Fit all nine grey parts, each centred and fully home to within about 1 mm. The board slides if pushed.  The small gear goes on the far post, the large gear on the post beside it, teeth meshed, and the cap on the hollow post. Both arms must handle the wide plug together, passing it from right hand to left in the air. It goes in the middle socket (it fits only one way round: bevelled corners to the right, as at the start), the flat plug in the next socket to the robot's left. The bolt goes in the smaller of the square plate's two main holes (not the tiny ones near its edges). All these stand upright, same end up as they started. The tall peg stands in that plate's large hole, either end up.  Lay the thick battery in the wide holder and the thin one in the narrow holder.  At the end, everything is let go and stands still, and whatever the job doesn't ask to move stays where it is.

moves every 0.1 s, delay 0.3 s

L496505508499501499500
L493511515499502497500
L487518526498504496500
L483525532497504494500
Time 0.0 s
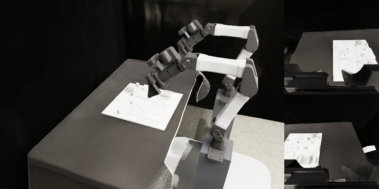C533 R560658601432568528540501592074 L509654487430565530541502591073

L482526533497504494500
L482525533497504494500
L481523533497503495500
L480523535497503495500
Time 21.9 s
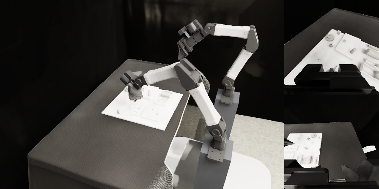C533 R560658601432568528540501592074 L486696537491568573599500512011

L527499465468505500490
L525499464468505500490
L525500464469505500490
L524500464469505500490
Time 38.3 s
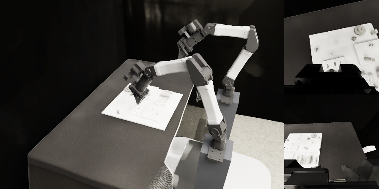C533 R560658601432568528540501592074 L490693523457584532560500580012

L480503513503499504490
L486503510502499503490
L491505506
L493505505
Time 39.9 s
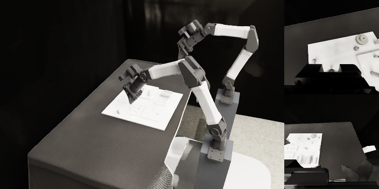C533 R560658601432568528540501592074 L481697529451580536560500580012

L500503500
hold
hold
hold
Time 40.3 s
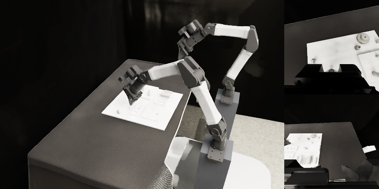C533 R560658601432568528540501592074 L482700529452580536560500580012

L500501500
L499503499500499500490
L499504499
L499505499
L500505499
L500505499
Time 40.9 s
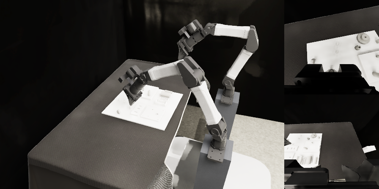C533 R560658601432568528540501592074 L482700529452580536559499581012

L500503499
L499502499
hold
hold
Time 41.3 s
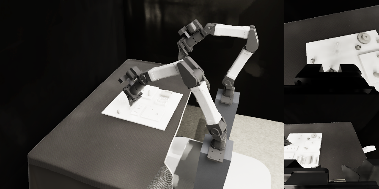C533 R560658601432568528540501592074 L482701529452580536559499581012

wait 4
L498501498
L496503497
L495503498
L496503499
L496502500
L496503500
L496502500
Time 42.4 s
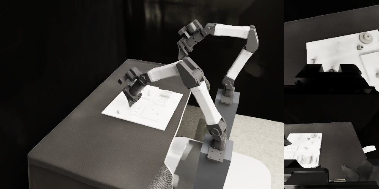C533 R560658601432568528540501592074 L481702529452580535558499581012

L497501500
L497500499
L497500499
L497501500496500495490
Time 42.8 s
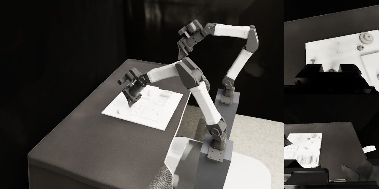C533 R560658601432568528540501592074 L481703529452580536558499581012

L498501500493500491490
L499502500491499488490
L500502500491499488490
L501502500491500488490
L501503500491500489490
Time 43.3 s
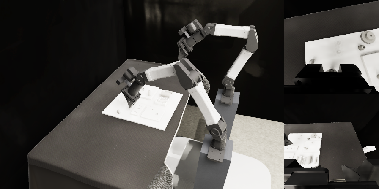C533 R560658601432568528540501592074 L480704529459586531558499581012

L501502500494500493490
L501502500497500496490
L501502500
hold
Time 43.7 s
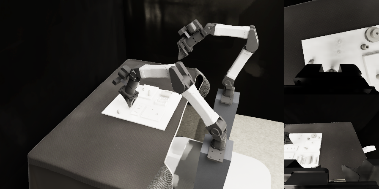C533 R560658601432568528540501592074 L480704529470593523558498581012

hold
hold
hold
hold
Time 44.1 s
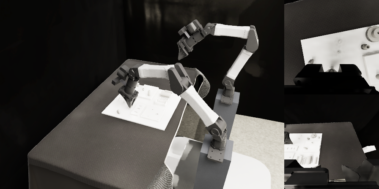C533 R560658601432568528540501592074 L480704529471593523558498581012

hold
hold
hold
hold
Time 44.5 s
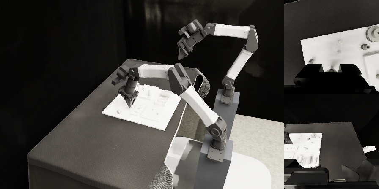C533 R560658601432568528540501592074 L480704529471593523558498581012

L500499500
L500498500
L500498500499500500514
L500498500499500501514
L500498499500500501513
L500495500
L500492501
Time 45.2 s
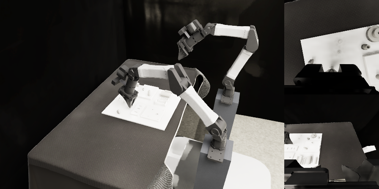C533 R560658601432568528540501592074 L480704529471593521558499582027

L500492502
L500492502
L500492502
L500481502
